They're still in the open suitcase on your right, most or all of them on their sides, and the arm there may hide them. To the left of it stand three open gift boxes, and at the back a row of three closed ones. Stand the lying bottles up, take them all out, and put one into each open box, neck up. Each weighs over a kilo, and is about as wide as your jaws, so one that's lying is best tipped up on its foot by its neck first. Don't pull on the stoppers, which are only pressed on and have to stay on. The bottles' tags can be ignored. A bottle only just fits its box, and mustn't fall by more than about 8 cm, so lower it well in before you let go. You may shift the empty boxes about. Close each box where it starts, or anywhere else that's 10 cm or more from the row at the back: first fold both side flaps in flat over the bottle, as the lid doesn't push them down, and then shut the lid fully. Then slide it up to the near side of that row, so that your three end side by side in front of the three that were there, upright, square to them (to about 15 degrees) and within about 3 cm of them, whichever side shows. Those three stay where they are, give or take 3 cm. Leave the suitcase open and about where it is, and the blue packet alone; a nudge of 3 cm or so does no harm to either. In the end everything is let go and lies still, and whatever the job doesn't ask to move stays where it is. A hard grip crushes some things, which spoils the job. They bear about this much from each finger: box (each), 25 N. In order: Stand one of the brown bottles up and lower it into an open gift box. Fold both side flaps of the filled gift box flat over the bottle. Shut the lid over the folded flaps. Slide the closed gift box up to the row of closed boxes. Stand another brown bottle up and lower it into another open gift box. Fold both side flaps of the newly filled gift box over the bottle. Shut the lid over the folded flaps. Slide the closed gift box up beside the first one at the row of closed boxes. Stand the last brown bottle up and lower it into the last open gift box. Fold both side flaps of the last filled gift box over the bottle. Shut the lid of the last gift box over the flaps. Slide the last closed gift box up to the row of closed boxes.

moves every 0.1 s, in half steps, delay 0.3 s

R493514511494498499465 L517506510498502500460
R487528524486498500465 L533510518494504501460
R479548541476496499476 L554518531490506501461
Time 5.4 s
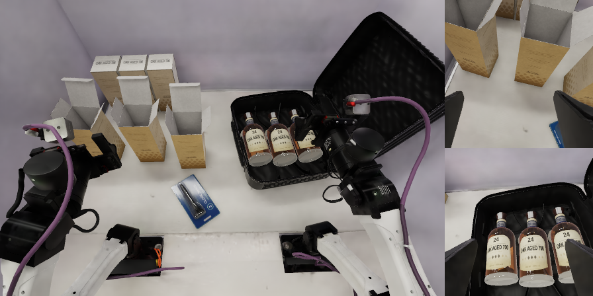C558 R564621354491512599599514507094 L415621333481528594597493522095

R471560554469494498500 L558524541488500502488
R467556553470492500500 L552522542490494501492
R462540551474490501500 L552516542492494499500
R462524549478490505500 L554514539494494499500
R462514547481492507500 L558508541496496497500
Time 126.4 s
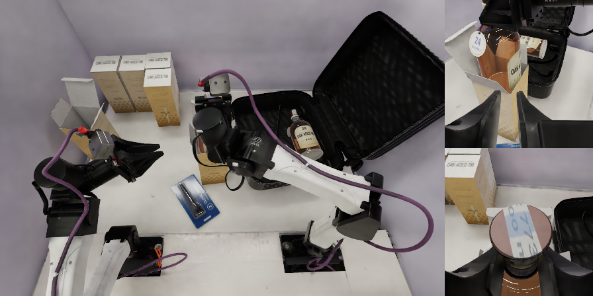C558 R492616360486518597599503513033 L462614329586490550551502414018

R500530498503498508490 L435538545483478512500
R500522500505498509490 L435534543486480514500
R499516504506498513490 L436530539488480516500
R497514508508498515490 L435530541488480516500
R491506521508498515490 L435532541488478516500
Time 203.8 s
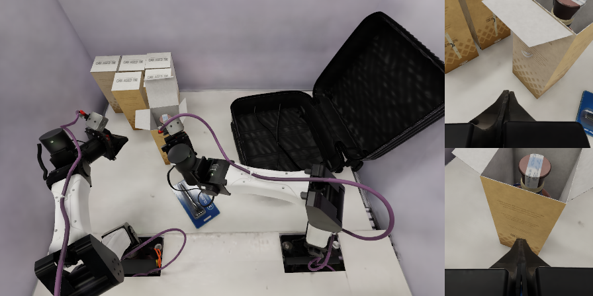C558 R461652354451527583586498551000 L421652364552527581585497447000

R509440511510498515500
R507440509510500515500
R509440511510502513500
R509442511510502513500
R509446511510502513500
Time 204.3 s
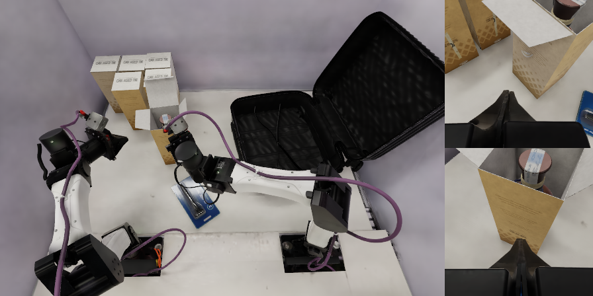C558 R462653354447528580583499556000 L421652364552527581585497447000

R507458509507502509500
R503480506505502505500
hold
R498510500
R498512500
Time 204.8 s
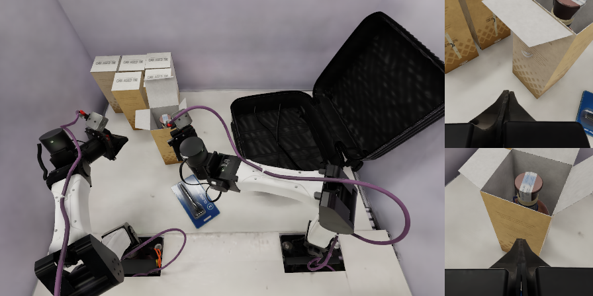C558 R463645355445521581583501556000 L421652364552527581585497447000

R498514500
R498512500
R500512500
R500512500
R500512500
R500512500
R500512502
R498512502
R498512500
R498508500
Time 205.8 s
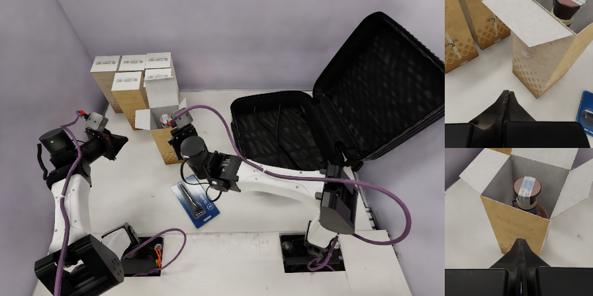C558 R463644355446520582583502555000 L421652364552527581585497447000

R500504500
hold
hold
R511508505498492498500 L523498493500494500500
R520514512498484496500 L547498486500486502500
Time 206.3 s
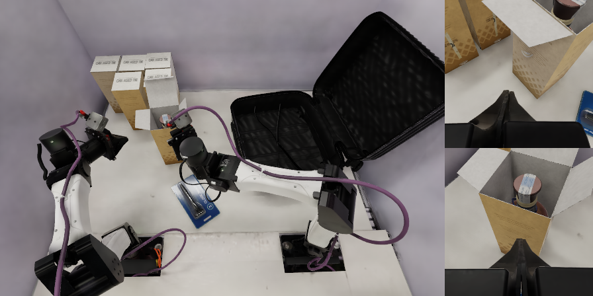C558 R463646356446521582584501555000 L421652364552527581585497447000

R537524521496468497500 L558498497502482502500
R550514530496456499500 L550502510502476500500
R552496530499446504500 L512508547498476498500
R544478525501438510500 L487516572496478497500
R511470521504442512500 L475514584496480497500
R487470522505448509500 L477494586502484498500
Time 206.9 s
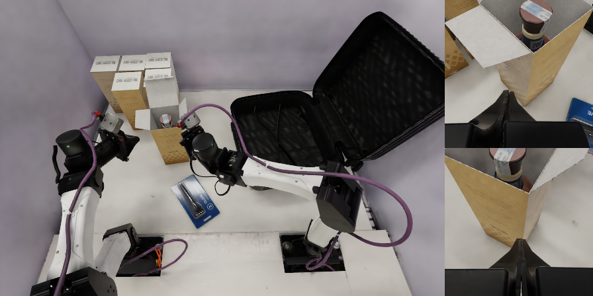C558 R472658361441532575578498562000 L433649362551526582585502447000

R457464526507462509500 L492454562510490501500
R438464536507470509500 L503426540516492502500
R432456551509480511500 L509420523514494500500
R437452557509486511500 L512430513510494499500
R458436546509490509500 L509442507504494498500
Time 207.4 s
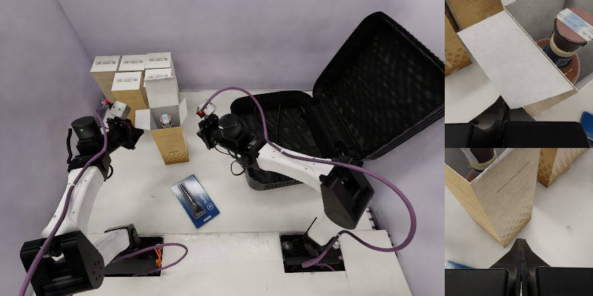C558 R478661370427534559564502577000 L431654375545532583588497453000

R474422530507492507500 L508452503500494498500
R485412510507492505500 L510458503498494496500
R490408503505494505500 L512466502498494496500
R494418499504494503500 L516482502498494496500
R496426499502494502500 L521494503496494497500
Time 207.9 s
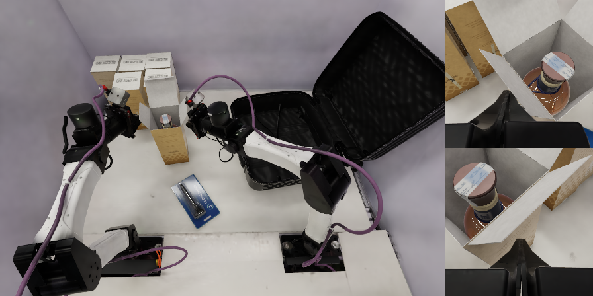C558 R469659378424531556560502580000 L434642378545527585588501453000

R496434497502494502500 L525500505498492496500
R493438495504494503500 L527500507498492498500
R483450492504494503500 L525510507500492498500
R472460489504494503500 L521520507502492498500
R464462490504494503500 L515540506501492496500
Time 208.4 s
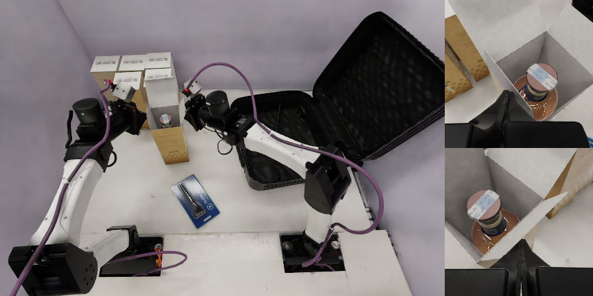C558 R468649379423531556559502580000 L440638378546528584588500452000

R456468488504494503500 L515560506501492496500
R454482484504496503500 L509552505501492496500
R456490484504496503500 L505532505504492498500
R458502483503496506500 L500534500498492498500
R453514480503494506500 L496534499494494499500
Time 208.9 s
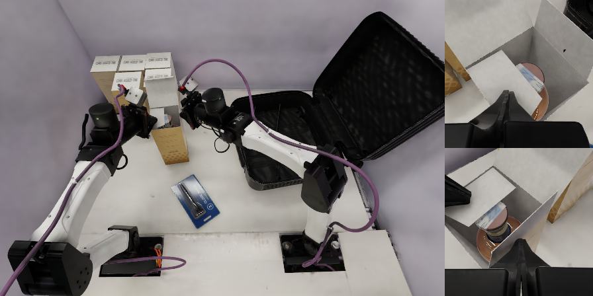C558 R466647379423531555559502581000 L446643378546529584588500452000

R453520478503492506500 L493518495494494497500
R453524476501490506500 L491504495492494497500
R458526471499488504500 L489482493492494497500
R460526473496486502500 L487464494492496497500
R466530472494486501500 L487462496494496497500
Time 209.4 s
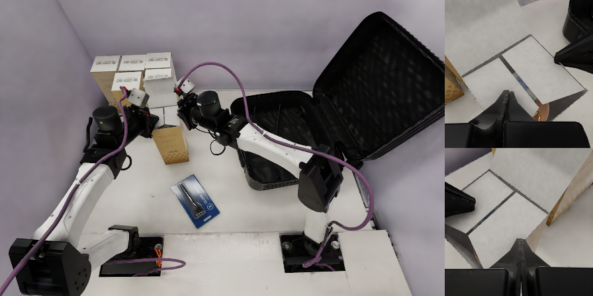C558 R463647380425529560562499578000 L447643379545524586588502453000

R470516472494486499500 L492476497
R472504471494488499500 L492498497496496497500
R472502471494488499500 L492508499496496497500
R472494473494488499500 L492504501
R474486473494486499500 L492500501
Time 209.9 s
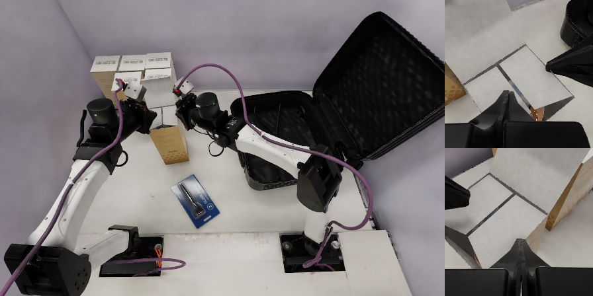C558 R462647380425526560562499578000 L447637378545526586589501454000

R474480473494486501500 L492500503
R472474471496486502500 L492500503
R472468473496486502500 L492500503
R472462473497486504500 L494500503
R472458473499486506500
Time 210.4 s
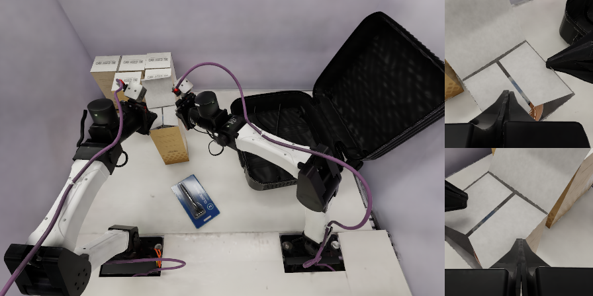C558 R462647380426529560563499578000 L447638378544528585589500454000

R472462473499486508500
R479466479499488506500
R482466486501492506500
R484464488501492508500
R485464490501492508500
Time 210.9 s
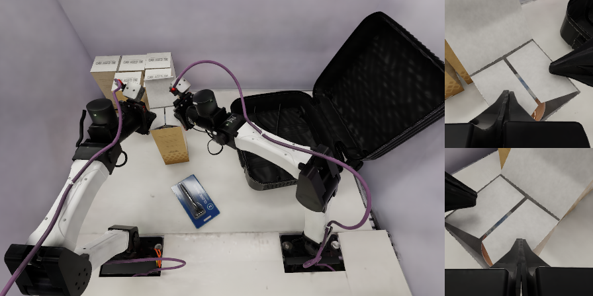C558 R461646378425531558561500579000 L446638378544528586589499455000

R484466488501492508500
R485470490501494508500
R489480491501496506500
R493492495
R498496498
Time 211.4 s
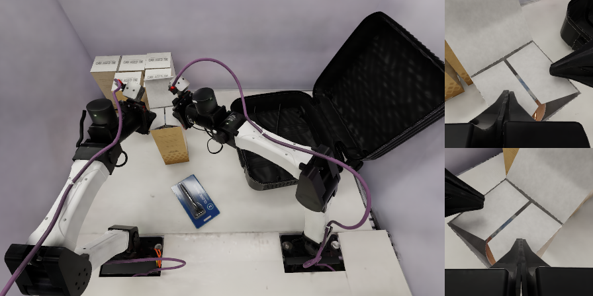C558 R460643377423530556559500581000 L446638378544527586589499455000

hold
hold
hold
hold
hold
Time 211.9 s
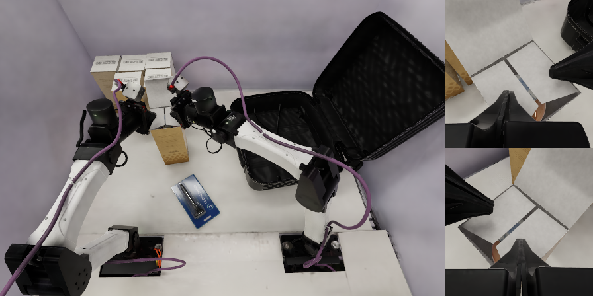C558 R459642376421529555557502582000 L446638378544527586589499455000

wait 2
R515492508 L492494485
R528486515 L486490470
R540484531507496507500 L482492440
R552484544510492513500 L485498415
R557486547514490516500 L492508410496506501500
R555490547517486522500 L498524409494506501500
R546480544524482527500 L503540413490504503500
R535470534523482525500 L507548427488502504500
R518478544521486521500 L521562445490494503500
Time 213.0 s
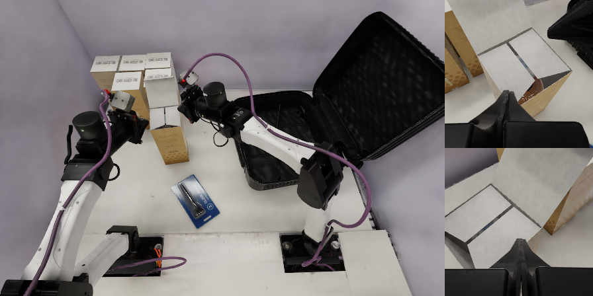C558 R465644384420525554556504582000 L441635367541523588591500458000

R499496555516488514500 L532576464492484503500
R490516544509490507500 L530570480492486503500
R482530551504492501500 L522564499496474501500
R489522554 L514548516504462499500
R489504554506498503500 L522548515506464499500
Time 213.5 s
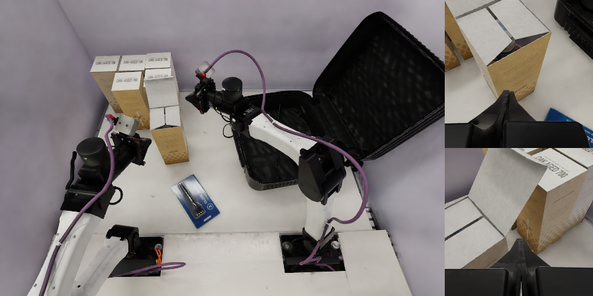C558 R470642394414509550551502586000 L446644354541526587590501457000

R485506542 L528550515508462497500
R481514527 L517548524510456497500
R478512515 L515542524509456495500
R471508508 L523544521509458495500
R466508500 L523542521513456492500
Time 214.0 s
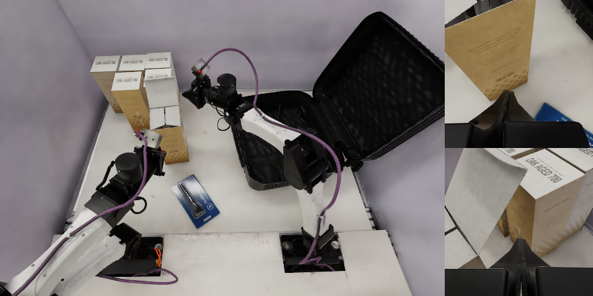C558 R466646403413508548549502587000 L453659353529529591595504468000

R461510495 L524536517513460492500
R464506490 L526542515513460492500
R471502492495502495500 L528540516515458490500
R481498496495504495500 L526532515517462490500
R485478490496504497500 L529540518515462492500
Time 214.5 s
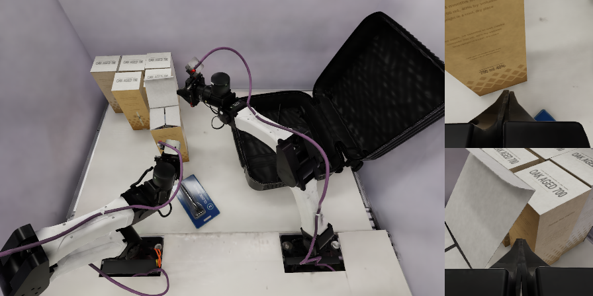C558 R460645404412505547547501588000 L460674355510530595599509486000

R484466482495502495500 L531536524517460492500
R485474480495502495500 L529520522517466490500
R489478459493500491500 L537516534519466489500
R494494438490502487500 L537514540521462489500
R499498413488502481500 L539520549519462493500
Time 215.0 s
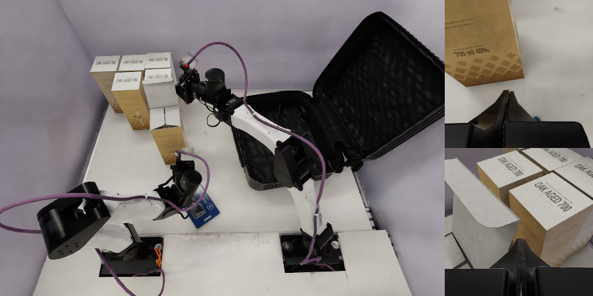C558 R456639403412505548548500588000 L465687358491528596599514506000

R504486393489500481500 L532526548516464498500
R508476404494500485500 L516512532514474500500
R510480406494500485500 L503498536512480498500
R519498415493504481500 L491494539510484499500
R524518436491506481500 L491492538506486501500
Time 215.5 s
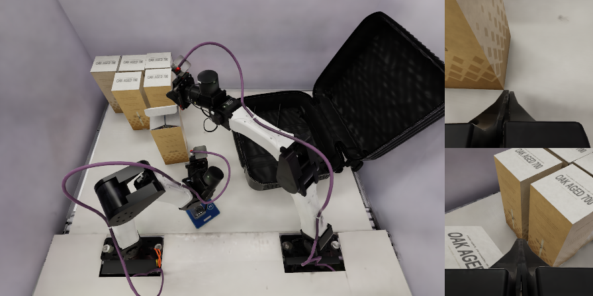C558 R453638392413513547548503588000 L471695365474521594596511524000

R523530441491506481500 L486492544504490503500
R521534447496506482500 L486492548503494506500
R523552459496506486500 L483492557501498506500
R520558467498504488500 L486494562
R517558478501504494500 L498494547
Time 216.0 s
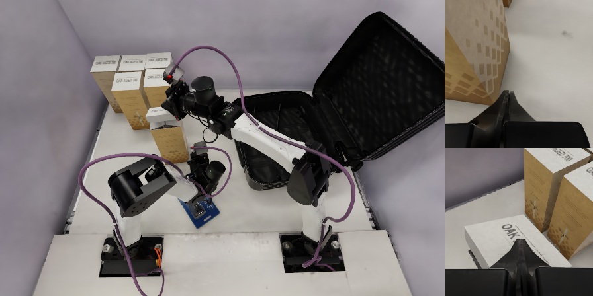C558 R453636378413520545547504588000 L470695371467517593594507532000

R514550486506504499500 L510494529499506504500
R512532486508502503500 L516498514499506504500
R512538484 L515500508497504504500
R510538487 L513502506497504504500
R510536487499502492500 L513500506497504504500
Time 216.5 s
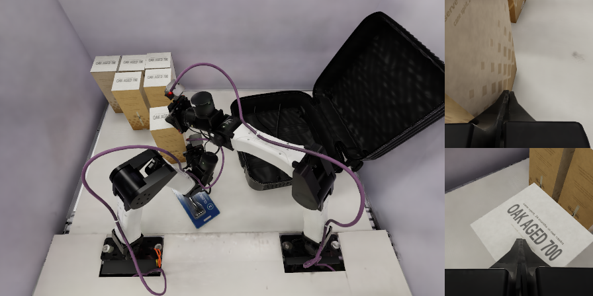C558 R454646373414524546548504588000 L465694379464516592593508535000

R516520484496502488500 L509504505497504504500
R522504483496502488500 L504506501497502504500
R528490482496500488500 L502506498
R530480482496500488500
R530472484497500490500
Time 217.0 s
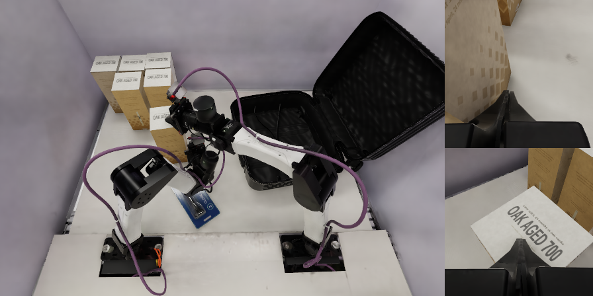C558 R454646373414520547548503588000 L467694380466515593594508533000

R526466486499500494500
R525460489
R525454491
R523448491
R523446491506500499500
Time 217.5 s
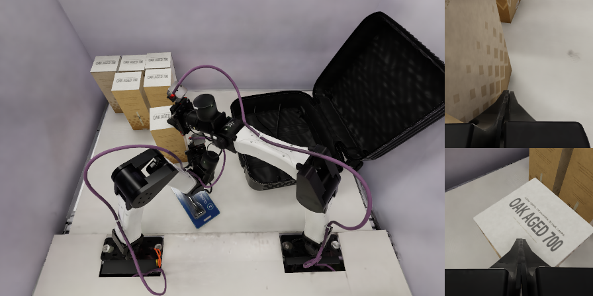C558 R456646372415526546548504587000 L467695380466516593594510533000

R523446491506500501500
R521452493506500501500
R519460493506500499500
R518464496506500499500
R518468496506500499500
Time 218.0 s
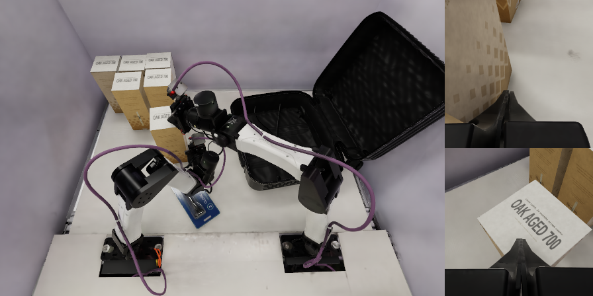C558 R457643371415526546548504587000 L467695380466516593594510533000

R518470496506500501500
R518472496506500501500
R516472496506500501500
R514482498
R508498501
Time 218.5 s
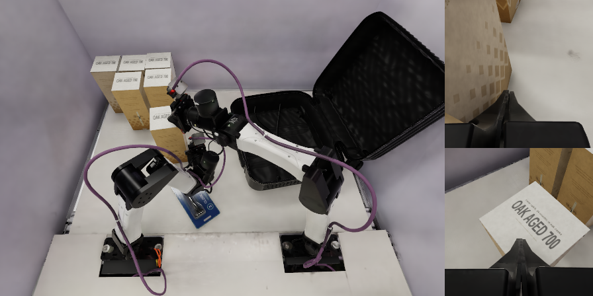C558 R457641371415526546548504587000 L467695380466516593594510533000

R502514502
R498522502
R498520500
R498518500
R498518500
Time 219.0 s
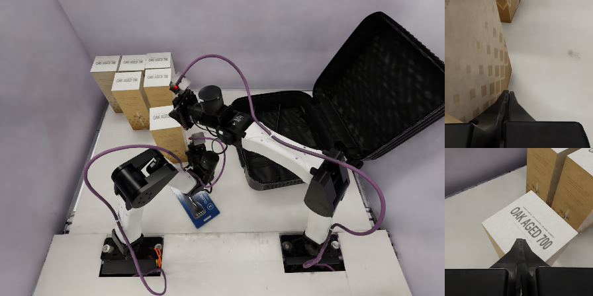C558 R459636370415523547549501587000 L467695380466516593594510533000

R498518500
R498518500
R498516502
R498514502
R498512502
R496510502
R498510502
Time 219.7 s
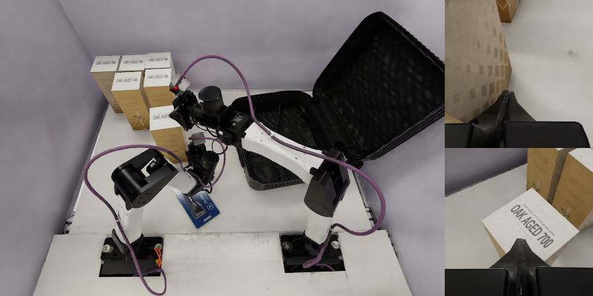C558 R459637370415524547548501588000 L467695380466516593594510533000

R498506502
R498504502
hold
hold
hold
